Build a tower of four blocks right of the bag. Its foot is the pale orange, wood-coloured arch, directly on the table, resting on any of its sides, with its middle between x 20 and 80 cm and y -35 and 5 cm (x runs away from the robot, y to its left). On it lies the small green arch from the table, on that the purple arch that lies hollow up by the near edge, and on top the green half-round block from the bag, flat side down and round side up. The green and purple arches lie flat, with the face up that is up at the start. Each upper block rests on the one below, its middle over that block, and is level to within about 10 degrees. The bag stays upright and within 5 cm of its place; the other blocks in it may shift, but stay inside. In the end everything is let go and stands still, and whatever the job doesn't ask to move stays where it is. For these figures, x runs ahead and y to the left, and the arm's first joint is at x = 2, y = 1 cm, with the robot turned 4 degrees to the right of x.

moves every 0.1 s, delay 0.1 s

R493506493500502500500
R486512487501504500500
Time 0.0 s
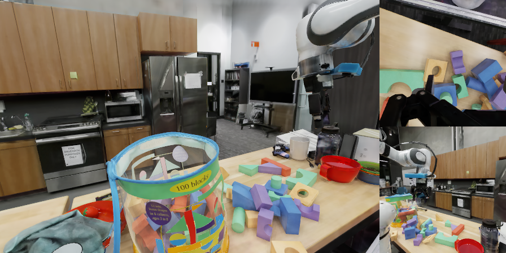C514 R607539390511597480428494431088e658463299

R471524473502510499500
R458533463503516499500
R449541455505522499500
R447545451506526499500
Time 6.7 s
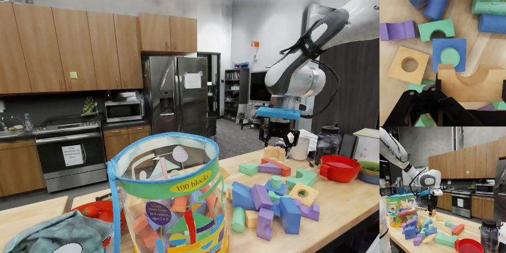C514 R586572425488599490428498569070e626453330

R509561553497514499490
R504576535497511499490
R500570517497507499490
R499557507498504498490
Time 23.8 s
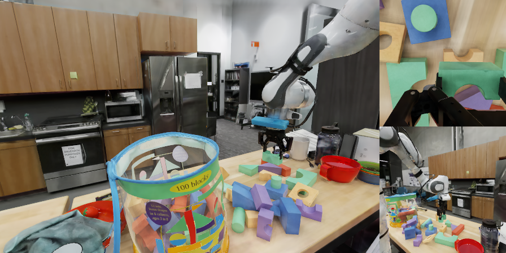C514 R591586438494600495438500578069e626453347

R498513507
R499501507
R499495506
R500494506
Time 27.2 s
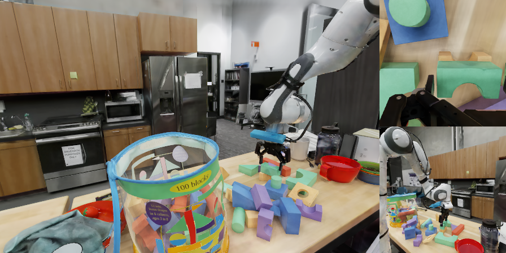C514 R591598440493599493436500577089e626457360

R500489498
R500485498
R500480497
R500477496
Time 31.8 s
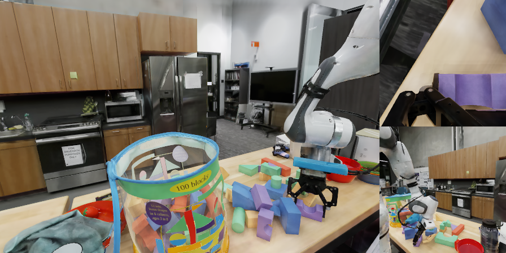C514 R598611381477591465417501556070e627453343

R499501501500500501460
R499500501500500500460
R499487501500500500460
R500474501
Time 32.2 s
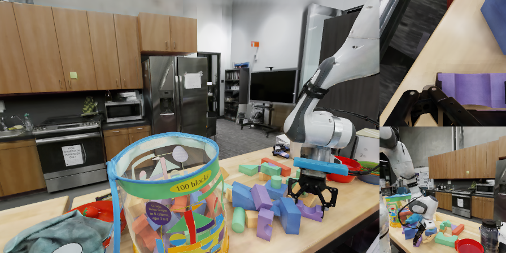C514 R598611382477591465417500556070e627452341

R499452504499501500490
R500432506499503499490
R501426521500506499490
R502428533501508498490
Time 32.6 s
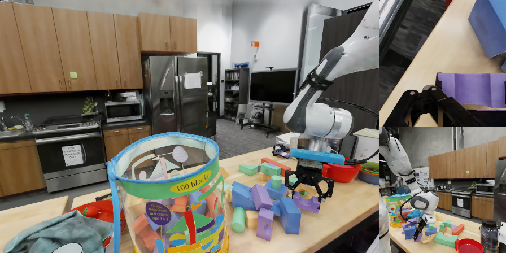C514 R594598385475590464417499555070e629452332

R500441551501511498490
R498454565499513497490
R495464575497514497490
R494470581495514497490
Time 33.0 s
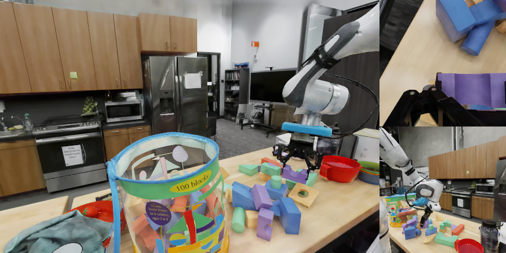C514 R592582403471592472423495564070e631452327

R493475584494514497490
R492477586493513498490
R495490573493511498490
R497501561493508497490
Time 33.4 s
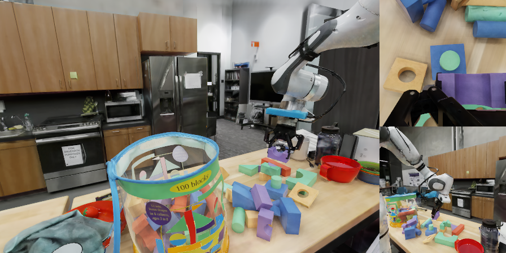C514 R587574427467591476432495573070e629453341

R502518538493505497490
R505528520494503497490
R508523509495502496490
R509513505497502496490
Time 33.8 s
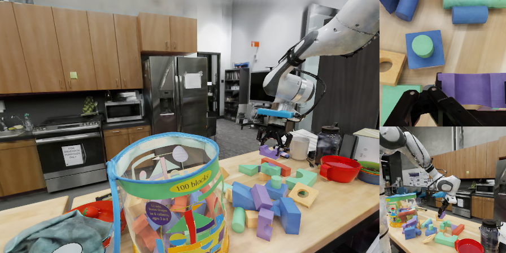C514 R585581436466590473434498575070e628455354

R509502504499502497490
R510497503500502497490
R510495502500502497490
R510495501500501497490
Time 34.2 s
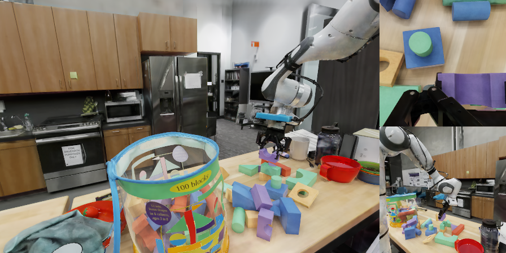C514 R585583437466590472435499576070e628456358

R509496501500501497490
R507496499
R504496498
R502497497
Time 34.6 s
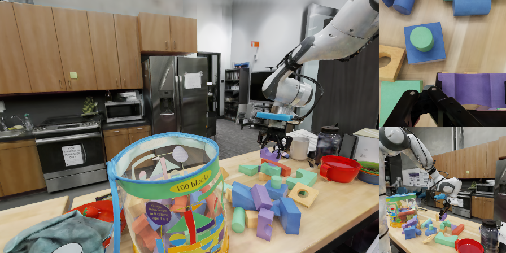C514 R588582438468591473435500576070e628456357

R501498496
R501499495
R500500495
R501500496
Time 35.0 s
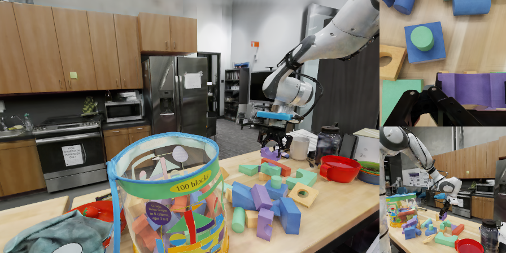C514 R588581438468591473435500576070e628456357

R501501497
R501501498
hold
hold
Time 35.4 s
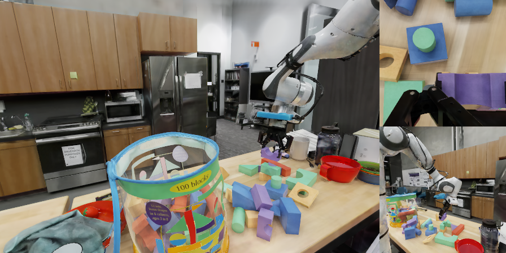C514 R588582437468591472435501576070e628456357

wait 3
R499508500499501501490
R499516500498502502490
R499523500497502503490
R497528503498503503490
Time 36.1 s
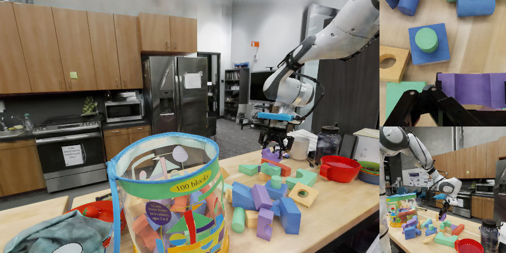C514 R589583435468590471436502577070e628456358

R495527506499502503490
R494523508500501503490
R494517508501501503490
R494512509502501503490
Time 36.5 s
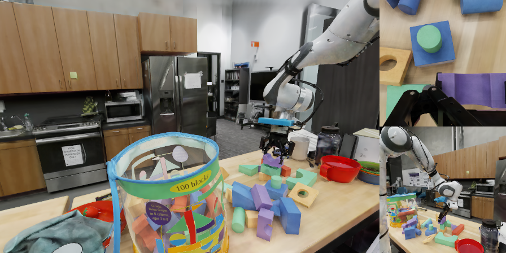C514 R589589434468589468437504577070e628457361

R493509509502501503490
R494508509502501503490
R494508509502500503490
R494509509502500503490
R494509509502500503490
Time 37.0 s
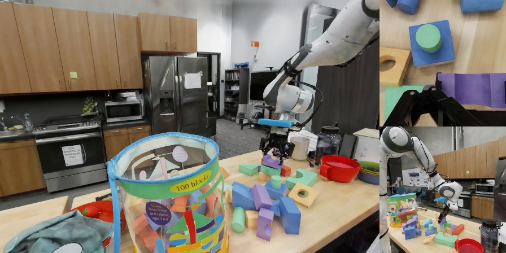C514 R589589434467589469437504578070e628457362

R494509509502501503490
R494509509502501503519
R494508509502501502519
R495507507502500502519
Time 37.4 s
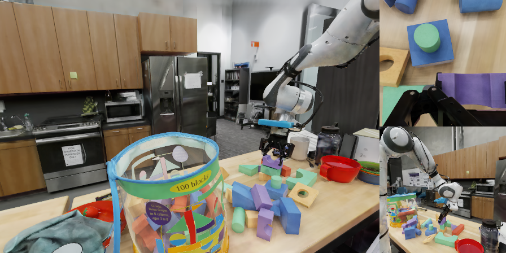C514 R589590435466589470437503578076e628458362

R496505505501500501512
R496498504
R497492503
R497487502
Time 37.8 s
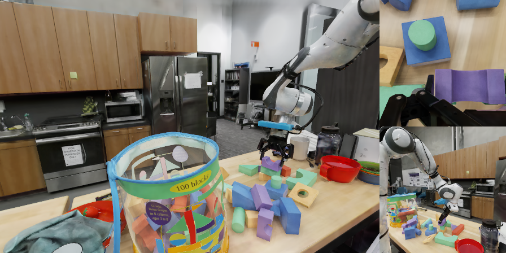C514 R588592437465589471438501578089e628458364

R497484500
R498481498
R498478496
R499463494
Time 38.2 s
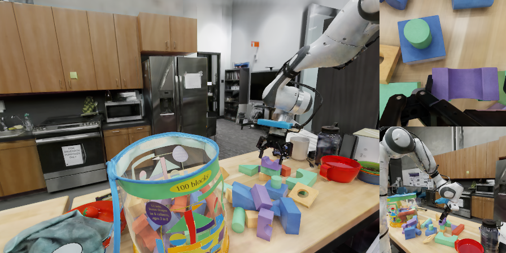C514 R588590438465589472437500578089e628458362

R500449493
R500427492499500499462
R501410491500499498462
R496402484505493497465
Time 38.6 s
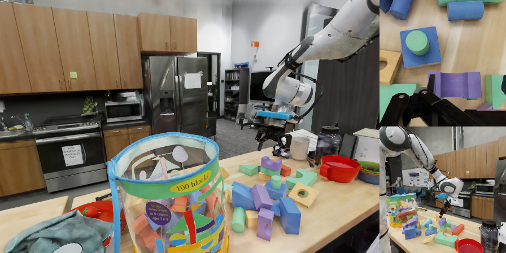C514 R585575439463588472436498577075e628455355

R490401478509488496475
R476412465514482495484
R462424456517478494493
R449444446520473492500
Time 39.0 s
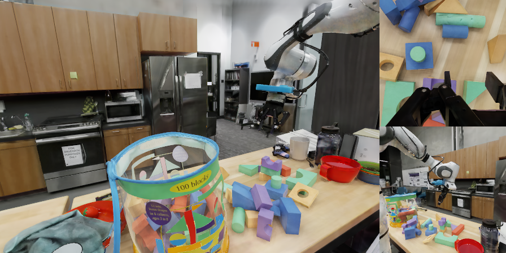C514 R577548435466592479426488566050e629452338

R443460440522469491500
R441476437523466489500
R441486440525464489500
R442491444526463487500
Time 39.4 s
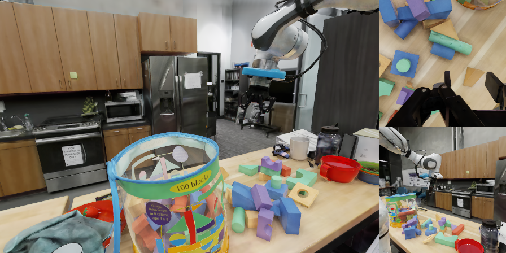C514 R555536419478597489408483534050e629452323

R442492447526461486500
R441491450525460484500
R439489452524459483500
R436486455522459482500
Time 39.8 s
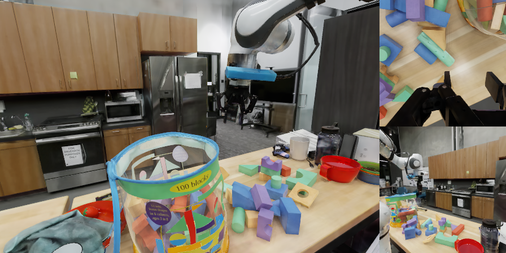C514 R534534401492599507401493491050e628453318

R432485457520459480500
R428485458517460478500
R427485458514462476500
R424484459511465476500
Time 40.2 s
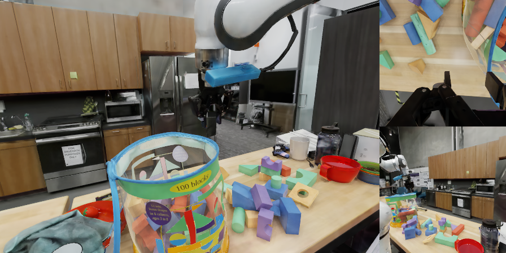C514 R514531385505596528415519451050e620454324

R422484460509469476500
R418490462507473477500
R414499464505477478500
R424524479502483480500e392568546
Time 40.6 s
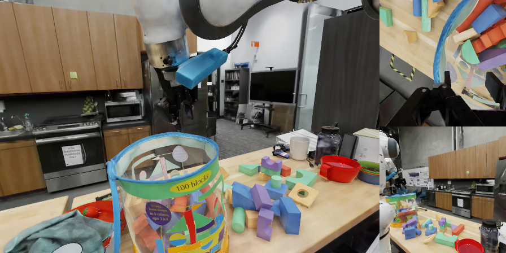C514 R492524371514588544446545429050e603460343

R436547492501487481500
R462566516501491484500
R484571533502493488500
R503569545503497493500
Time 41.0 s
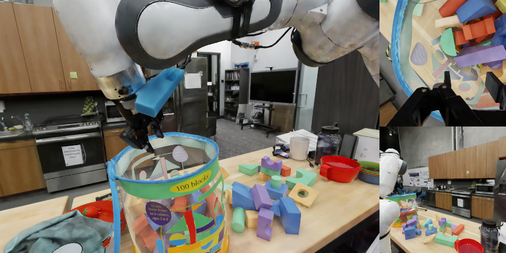C514 R478545369523586545464551422050e582474354

R512564551504498498500
R517557549505498500500
R520552546505498501500
R518540536506499501500
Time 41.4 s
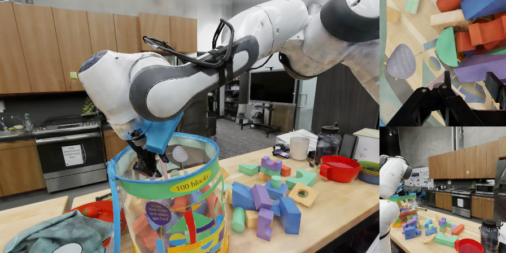C514 R481566382526586544467551420050e580479361

R515530528506499502500e509493503
R510517520506500502500e507492498
R507508515506500502500
R505498511507500502500
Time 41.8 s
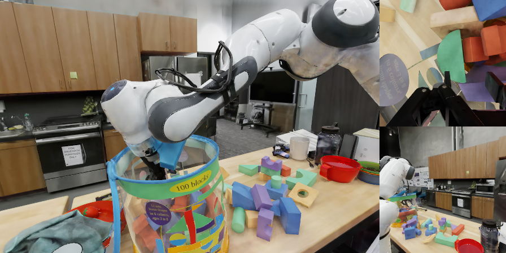C514 R485577388526586543468550420050e581480365

R503493508507500503500
R502490507507500503500
R502489507507500503500
R503489508507501502500
